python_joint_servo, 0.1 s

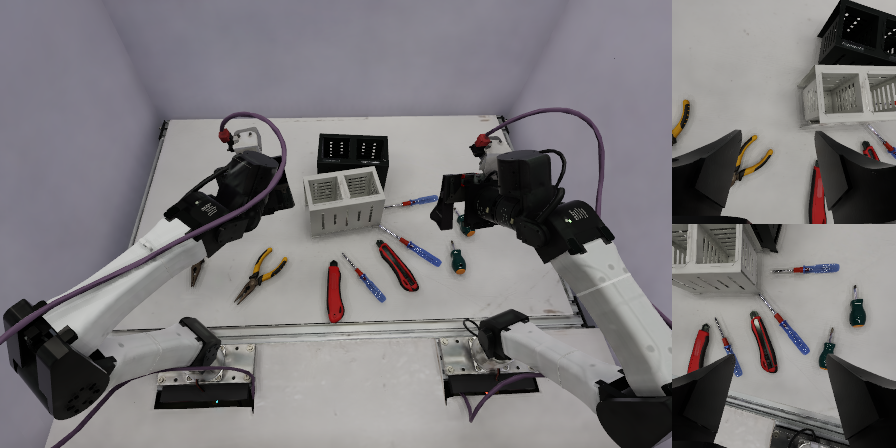R joints 17 49 55 -45 0 15, 234 -219 246, 72 25 -64, 20 -97 -15, 90. L joints -39 62 57 -31 -30 -30, 288 167 244, 84 -1 -54, 9 -98 17, 71. Camera -172 47 858, 53 -3 -85, -3 -100 2
right.servo_j([0.295, 0.852, 0.960, -0.789, 0.001, 0.254])
right.gripper.move(0.090)
left.servo_j([-0.677, 1.089, 0.990, -0.548, -0.527, -0.527])
left.gripper.move(0.071)

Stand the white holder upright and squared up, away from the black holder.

left.servo_j([-0.730, 1.281, 1.160, -0.574, -0.591, -0.602])
left.gripper.move(0.065)
